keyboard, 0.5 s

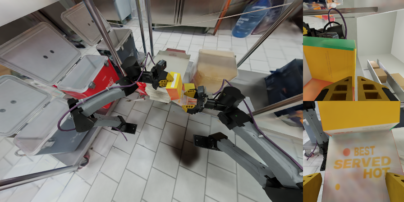R 147 430 228, -95 11 30, 31 5 95, 77. L 60 300 263, 95 -9 -31, -10 -100 -1, 2. Camera 716, -8 88 47, 100 10 0

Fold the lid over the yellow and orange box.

R> a38 f35 w5 i1 e7 j1 x10 L> a4 r3 w4 q4 j2 x2
